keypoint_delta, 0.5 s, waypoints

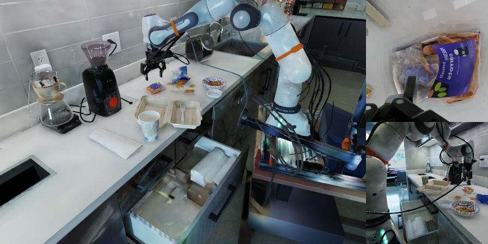R -170 543 1268, -1 100 1, -84 0 -55, 85. Camera 630, 0 56 83, 100 0 0

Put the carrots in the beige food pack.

R484506508502499488506499498
